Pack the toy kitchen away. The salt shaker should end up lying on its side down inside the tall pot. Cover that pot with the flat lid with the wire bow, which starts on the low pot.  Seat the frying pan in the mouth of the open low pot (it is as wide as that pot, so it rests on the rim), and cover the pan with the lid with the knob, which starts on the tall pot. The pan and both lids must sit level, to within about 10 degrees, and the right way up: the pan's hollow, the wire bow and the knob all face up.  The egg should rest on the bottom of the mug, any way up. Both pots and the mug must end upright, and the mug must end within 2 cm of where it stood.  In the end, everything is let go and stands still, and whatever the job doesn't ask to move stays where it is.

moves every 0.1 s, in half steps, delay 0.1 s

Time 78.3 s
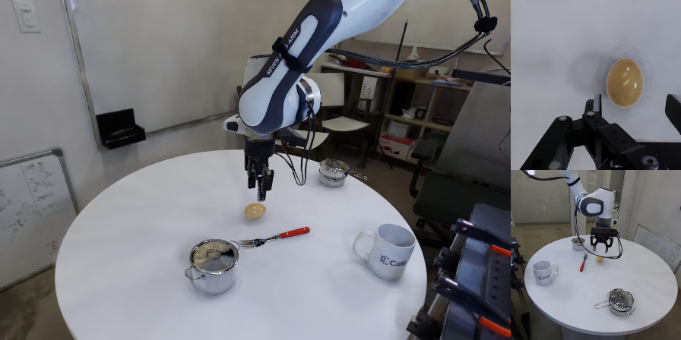C528 R506610416500600500538500407064e572468357

hold
R497518501
R495536502
R495550502
R494560504
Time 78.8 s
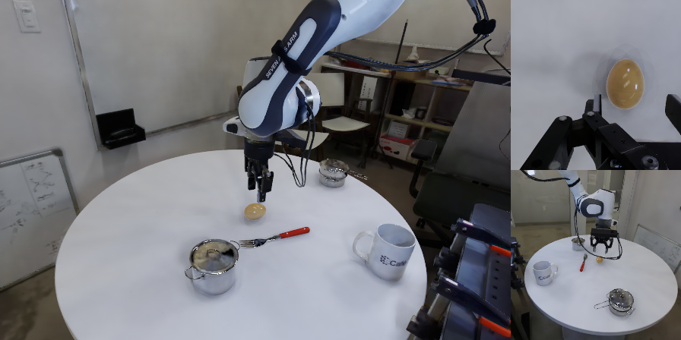C528 R507613416500600499537499407064e571470357

R495554502
R495546502
R494530504504500504500
R491514504504500506500
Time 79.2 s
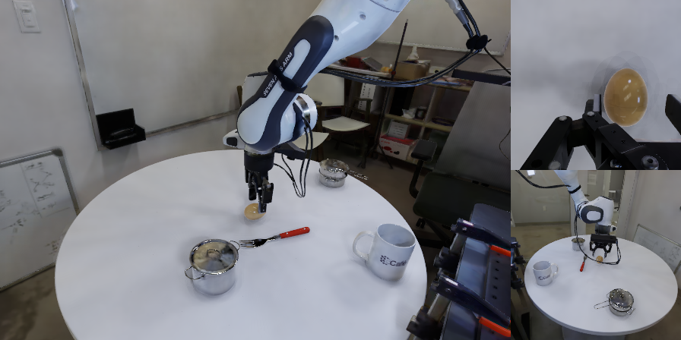C528 R508620416502600499538498407064e569475358

R489504504504502506500
R489500504504502506500
R489500504502500505500
R490500502
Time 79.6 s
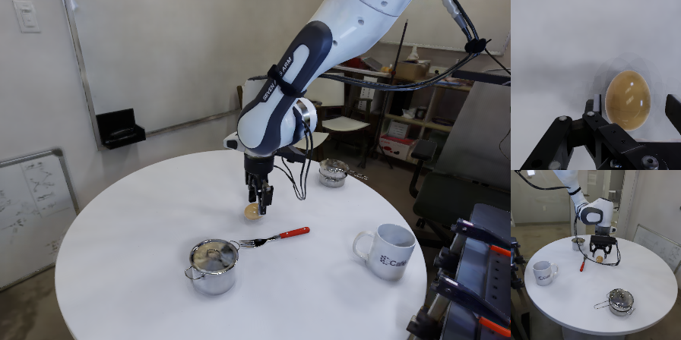C528 R507621416501600499537499407064e569476358

R493500501
R494502499
R497502496
hold
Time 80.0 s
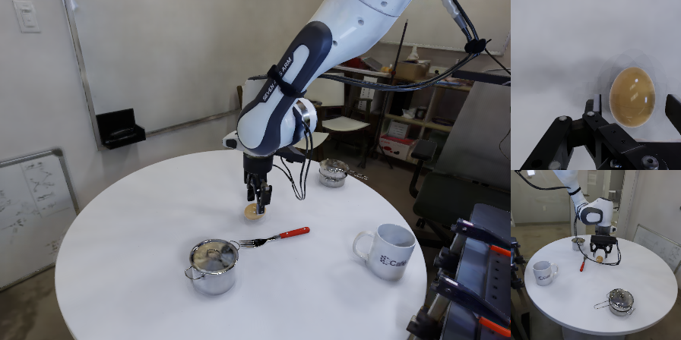C528 R506620416500600500538500407064e569476358

hold
hold
hold
hold
hold
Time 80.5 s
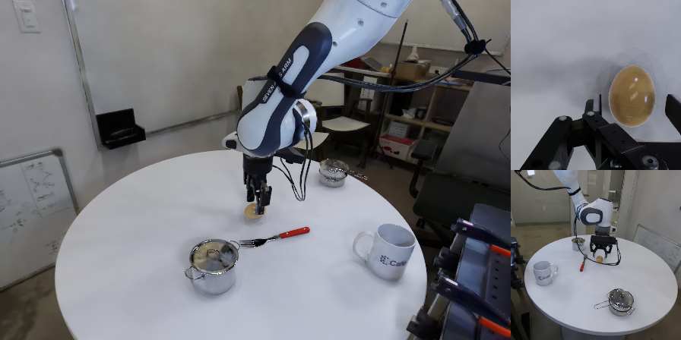C528 R506621416500600500537500407064e569476359

hold
hold
hold
hold
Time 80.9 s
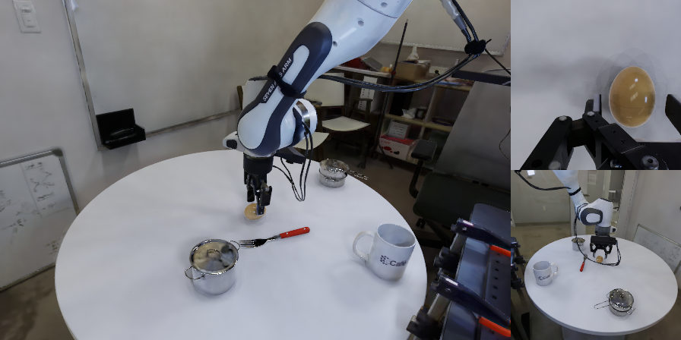C528 R506621416500600500537500407064e569476359

hold
hold
R503498499500500500460
R503498499500500500460
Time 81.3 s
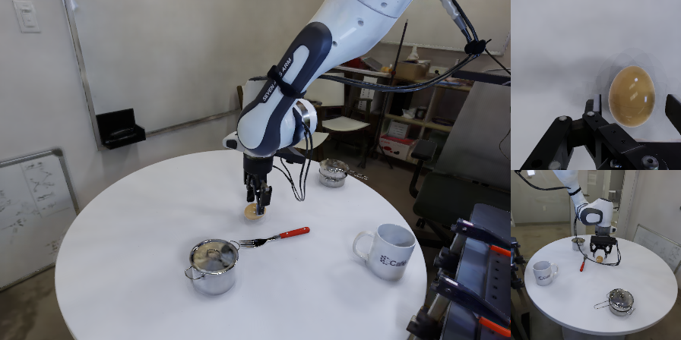C528 R506621416500600500538500407061e569476359

R503498499500500500460
R502498501500500500460
R500498500500500500460
R500498500500502500460
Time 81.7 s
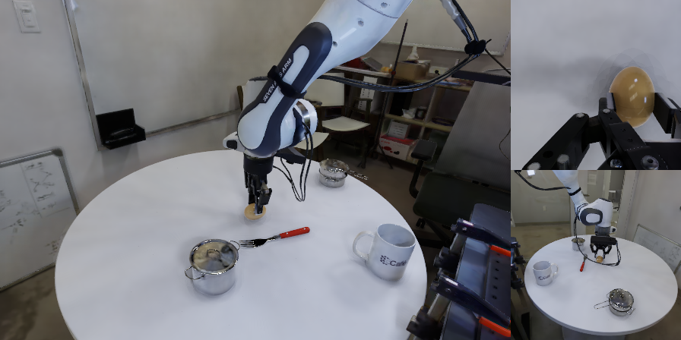C528 R506621416500600500538500407042e569476359

R500498500500500500460
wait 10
R514470489
R526442479
R543412472500504500490
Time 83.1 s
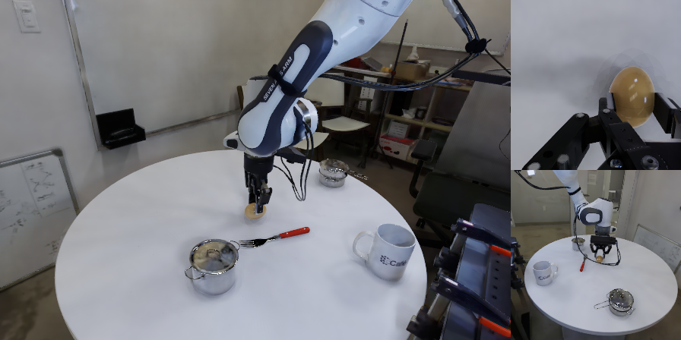C528 R507619416499600500538500407042e570472358

R557392466500508500490
R590394449501514498490
R622404436501518498490
R649416423501522498490
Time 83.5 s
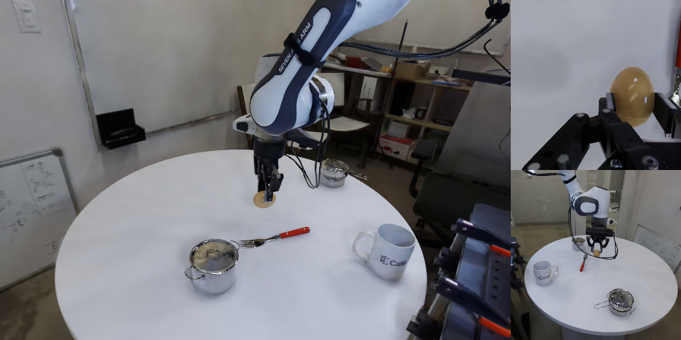C528 R516605411499600499535500406042e577458354

R661422411501524498490
R667422405503526499490
R665418404503526499490
R663420403503528499490
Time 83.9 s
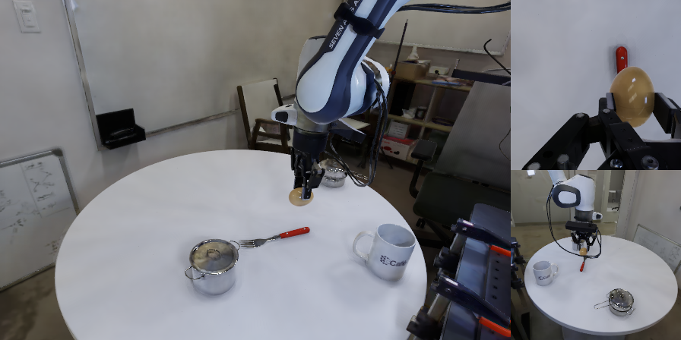C528 R540596399500600499526499403042e589442346

R659424403502528501490
R657442402504528502490
R656458404504526502490
R642480413504524502490
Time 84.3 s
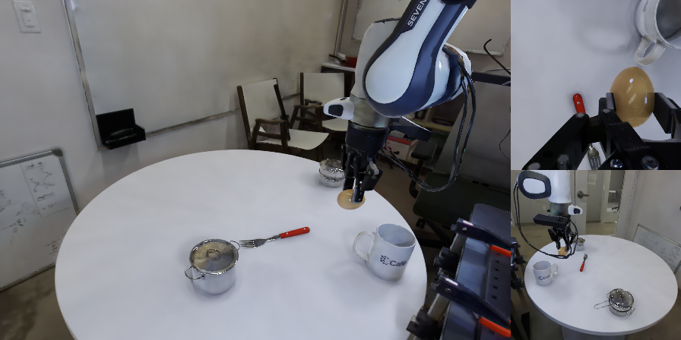C528 R565589385501600499514499401042e603430338

R625496422504522502490
R580520448503518504490
R542538474504512502490
R512532499504508502490
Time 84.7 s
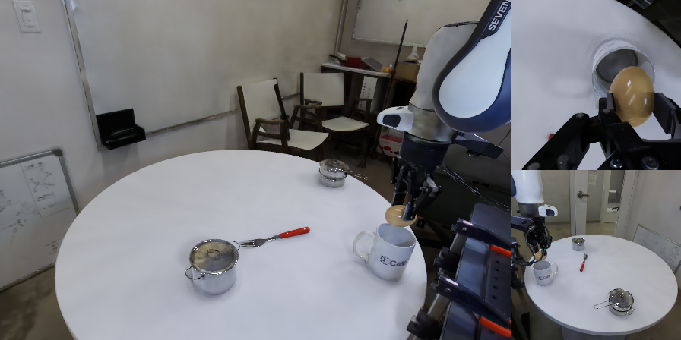C528 R582590372500600499505499400042e611427334

R497526514
R490518520
R487512522
R484508523
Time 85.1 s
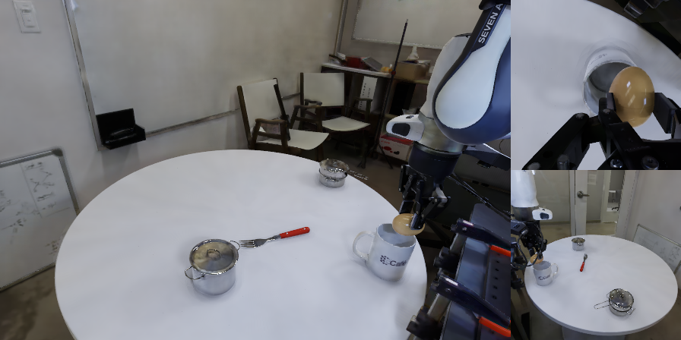C528 R584593371500600500504500400042e609428335

R482508522
R484508519
R488508514
R494506508
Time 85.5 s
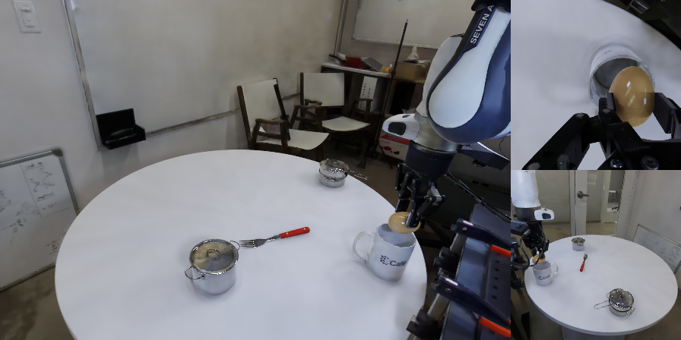C528 R582593374499600501503501400042e608428336

R498504504
hold
hold
R501496498
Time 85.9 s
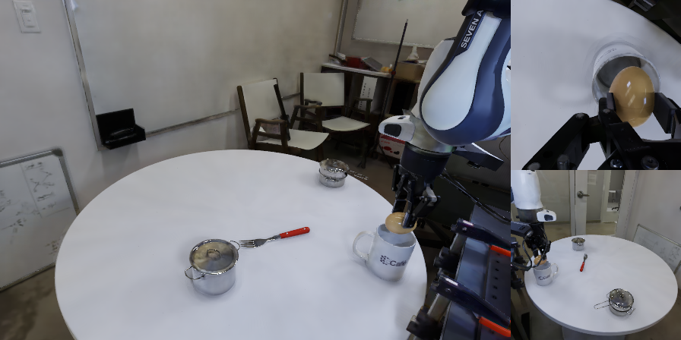C528 R582594374500600501503501400042e607429338

R501496498
R501496498
R501496498
R501496498
R501496498
R501496498
R499510502
R496524504
R496538504
R498552504
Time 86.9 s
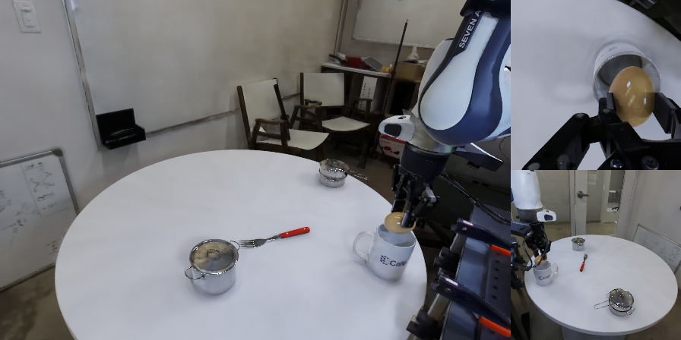C528 R581595375499600501503501400042e606430340

R498558504
R498562504
R496560503
R495558502
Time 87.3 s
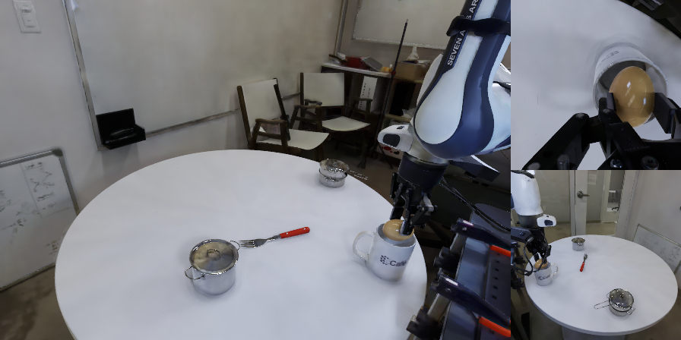C528 R582601375499600502503502400042e603434347

R493558501
R491556500
R494556499
R496556496
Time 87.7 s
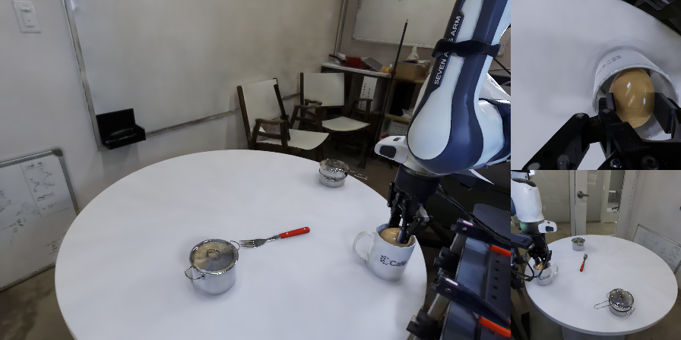C528 R582606375500600502503502400042e600439354

R496544496
R495534497
R492524498
R492516498
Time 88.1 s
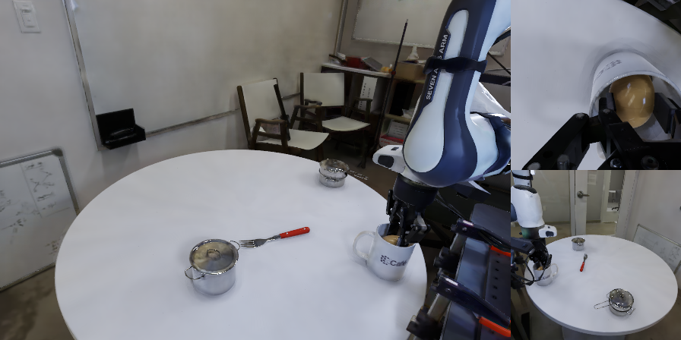C528 R583610375500600501502501400042e598443358

R492514498
R492512498
R494512499
R496510498
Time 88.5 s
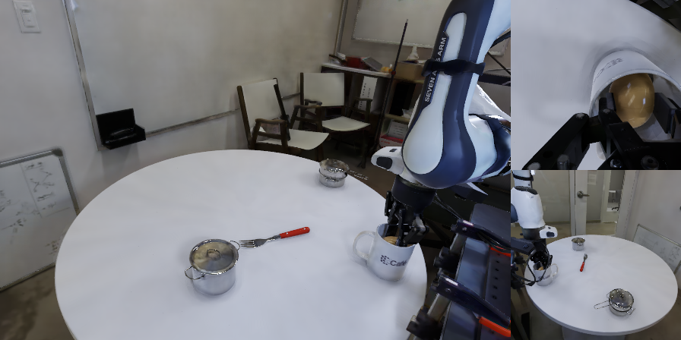C528 R582611375500600501504501400042e598444359

R498506499
hold
hold
hold
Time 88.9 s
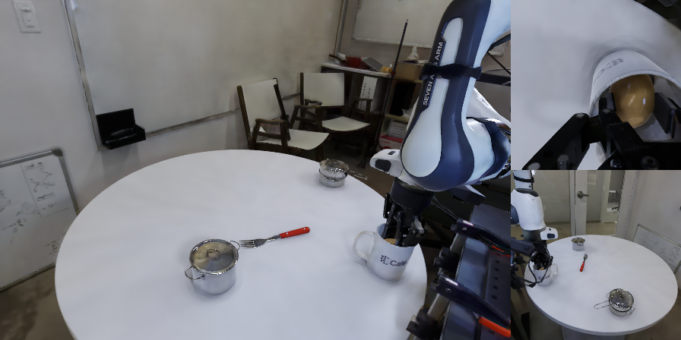C528 R582612375500600501504501400042e597445360

hold
hold
hold
hold
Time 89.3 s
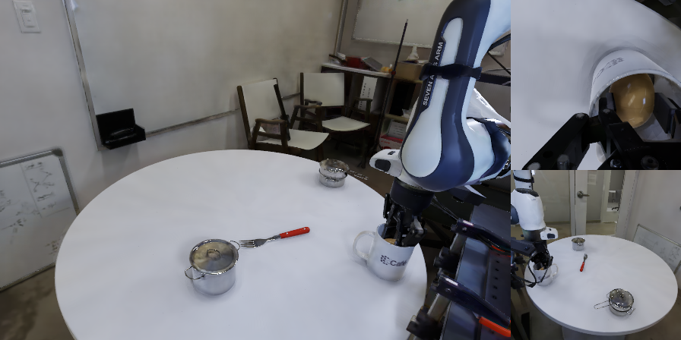C528 R582612375500600501503501400042e597445360

hold
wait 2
R500496500500498500514
hold
hold
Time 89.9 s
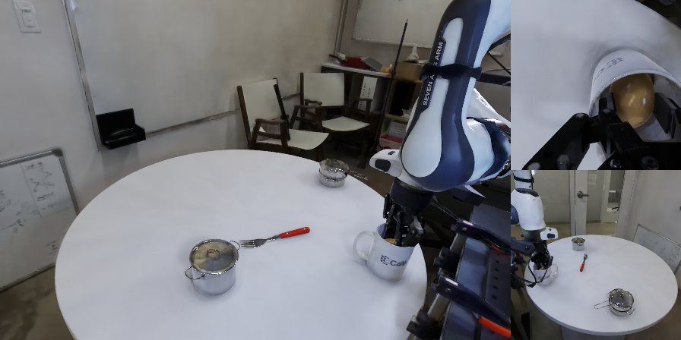C528 R582612374500600501503501400044e597445360

R501496498500500500496
hold
hold
hold
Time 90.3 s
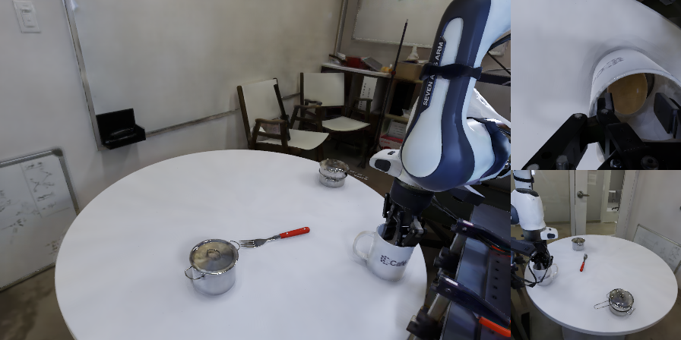C528 R582612375499600501503501400041e597445360

hold
R502500496
R502500496
R502500496
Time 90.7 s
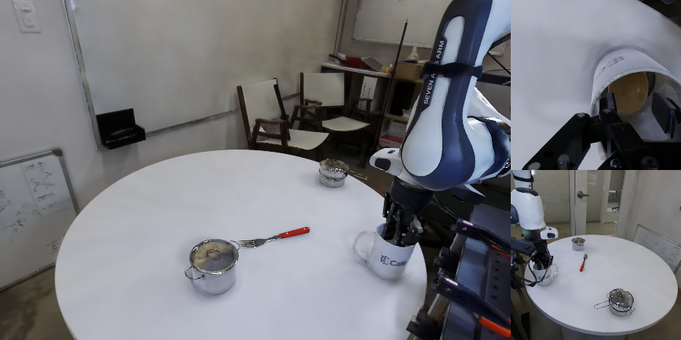C528 R582612375499600501504501400041e597445360

hold
hold
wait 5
R500500500500500500507
R500500500500500500507
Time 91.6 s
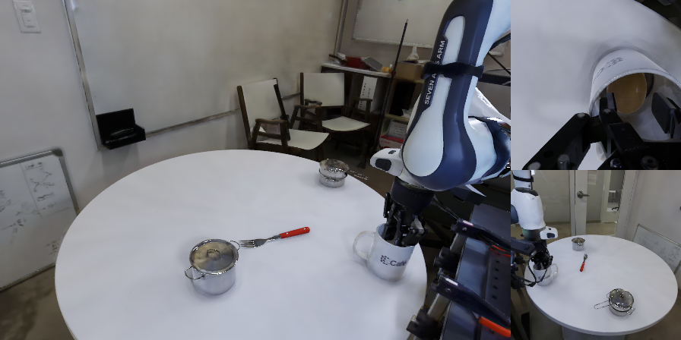C528 R582612374499600501504501400043e597445360

hold
hold
hold
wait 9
R500500500500500500492
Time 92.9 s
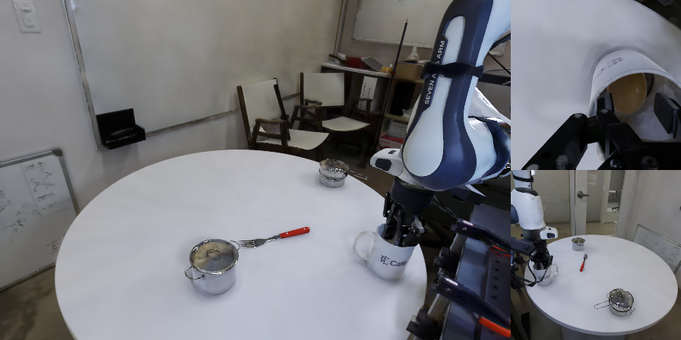C528 R582612374499600501504501400045e598445360

R500498500500500500492
R506484492500500500493
R513470484
R513456484
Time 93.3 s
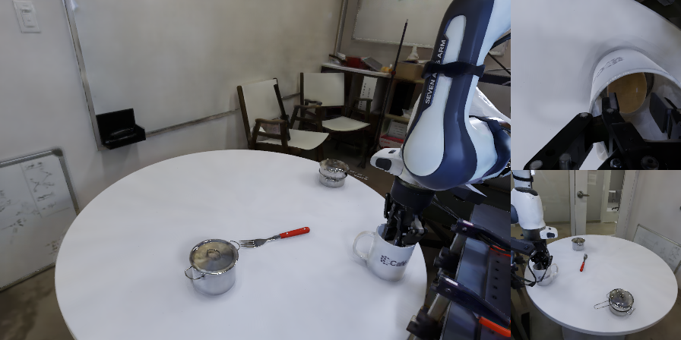C528 R582611374499600501504501400037e598444359

R500500500
R500500500
R500510500
R501510498
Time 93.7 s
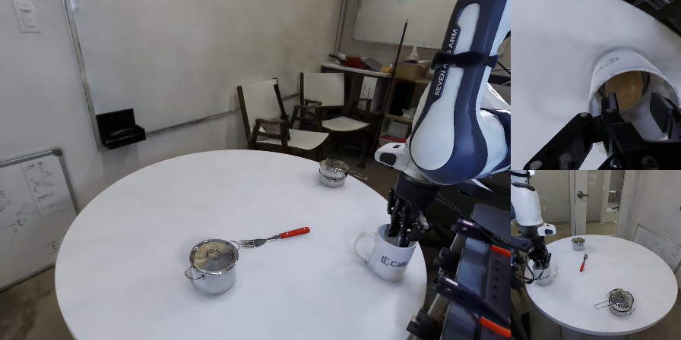C528 R583608373499600501504501400037e600440354

R501510498
R507482490
R513452482
R513406482
R509366487498500499500
R494360504
R474366512499500502500e635416364
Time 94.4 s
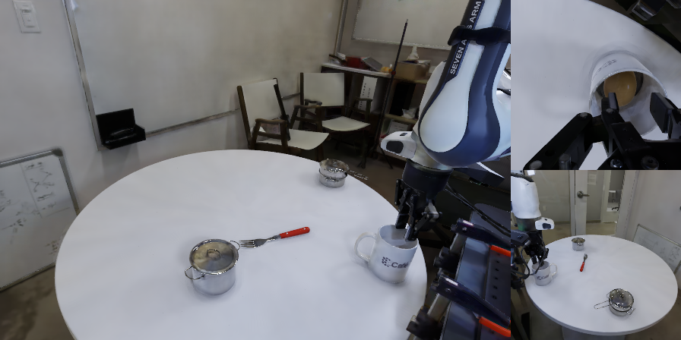C528 R585597374501600501504500400037e607432343

R476402504e618444412
R489436504e588468450
R501466503
R506490501
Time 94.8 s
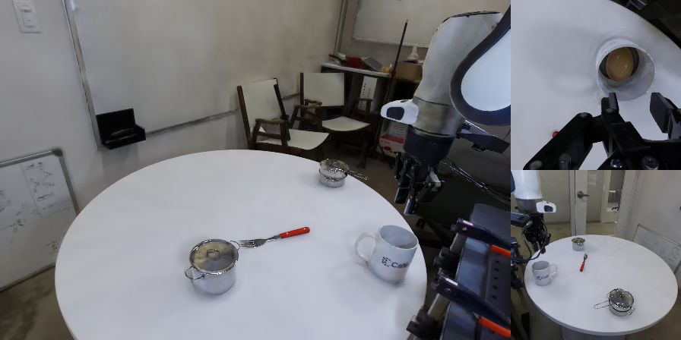C528 R581585374499600500504500400037e618424331

R506500501
R504504504
R504504506
R503504508
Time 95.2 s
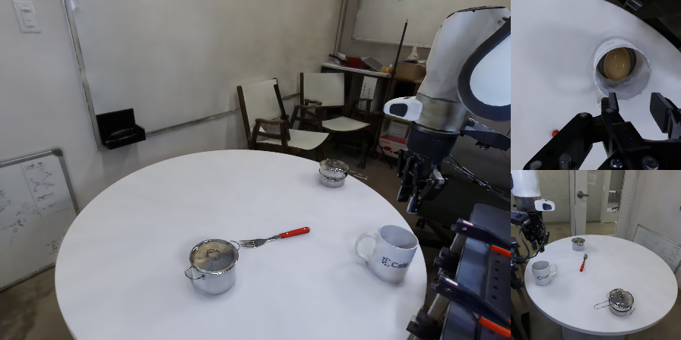C528 R581585373499600499503500400037e621424330

R501502507
R500502504
R500502504
R498502504
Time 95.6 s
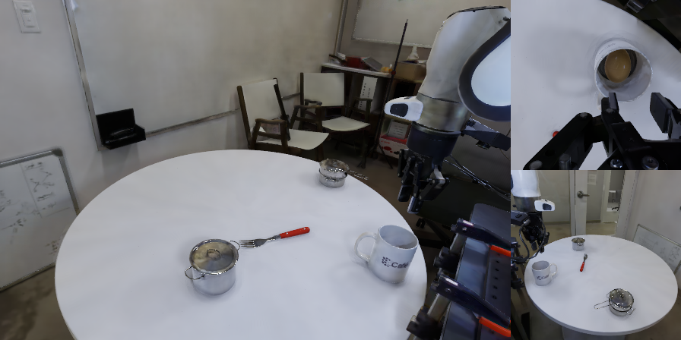C528 R582585374500600500504500400037e621424330

R498502504
R498502504
R498502504
R498502504
hold
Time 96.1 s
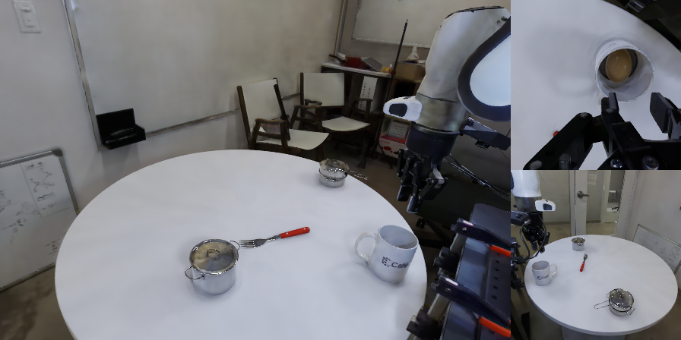C528 R582585374500600500504500400037e620424330

hold
hold
hold
hold
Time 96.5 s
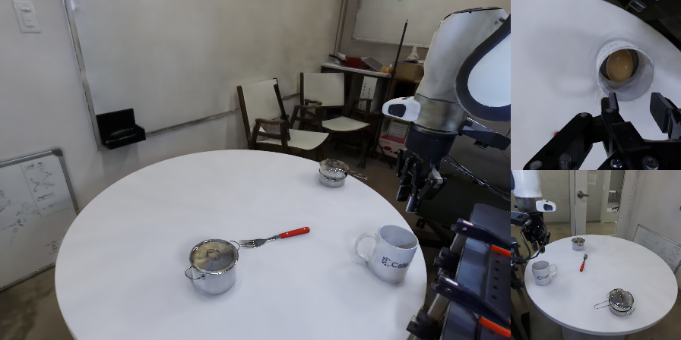C528 R582585374500600500504500400037e620424330

hold
R501500498500500500540
R501500498500500500540
R501500498500500500540
R501500498500500500539
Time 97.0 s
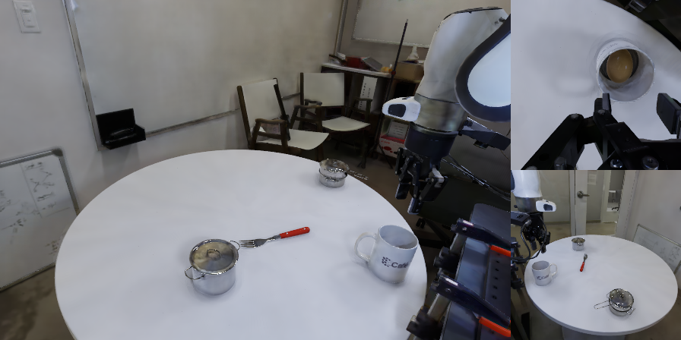C528 R582585374500600500504500400058e620424330

R501500498500500500530
R501500498500500500522
R501500498500500500513
R501500498500500500505
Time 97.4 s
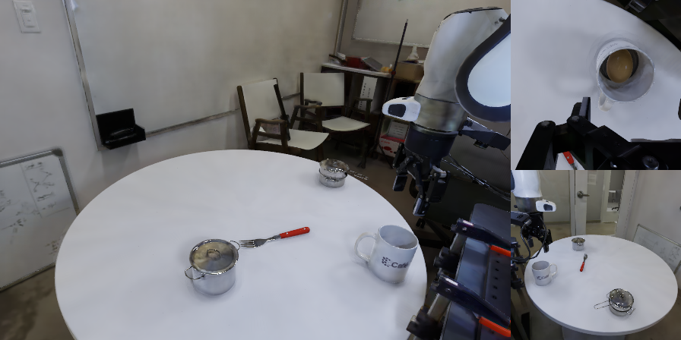C528 R582585374500600500503500400088e620424330

hold
hold
hold
hold
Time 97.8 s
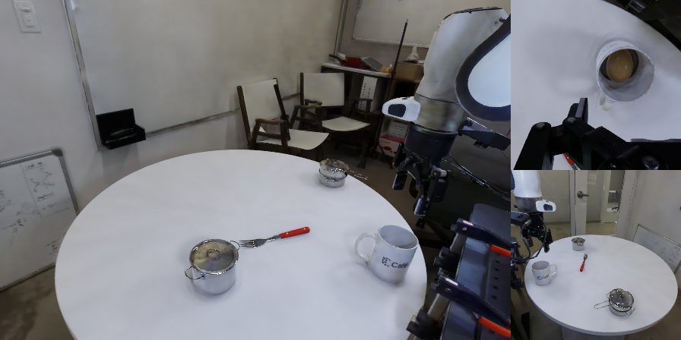C528 R582585374500600500503500400088e620424330

hold
hold
hold
hold
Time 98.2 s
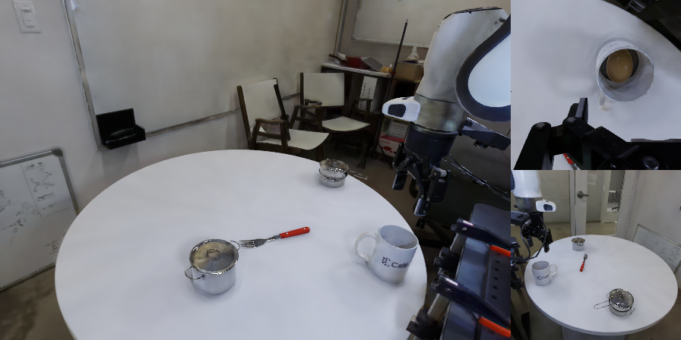C528 R582585374500600500503500400088e620424330

hold
hold
hold
hold
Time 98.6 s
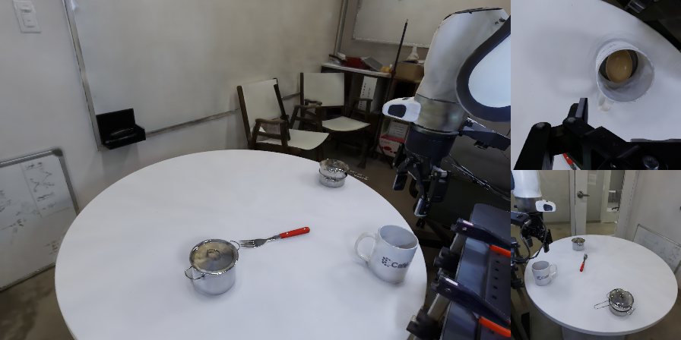C528 R582585374500600499503499400088e620424330

done
